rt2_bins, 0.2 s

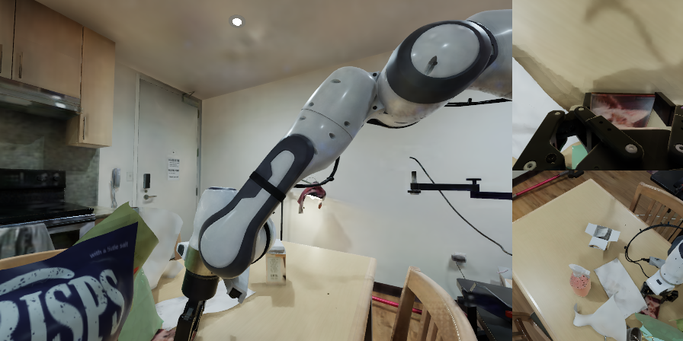R 720 199 8, 17 12 -98, -52 85 1, 75. Camera 349 506 364, 54 -84 4, -84 -54 1

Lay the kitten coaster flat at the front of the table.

0 110 116 130 128 128 128 154
